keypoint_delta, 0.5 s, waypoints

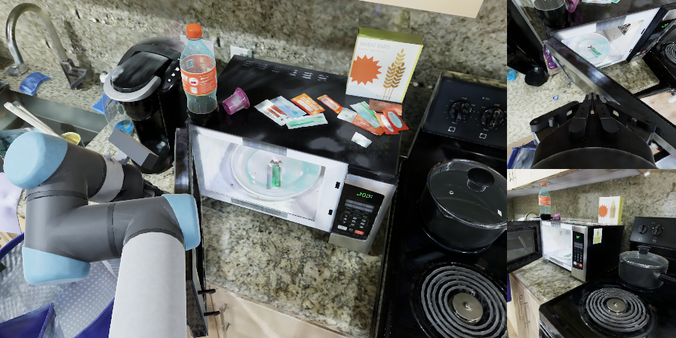R -177 589 466, 38 82 43, 75 0 -66, 1. Camera 859, 0 74 68, 100 0 0

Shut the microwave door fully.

R543498499498499502492500509
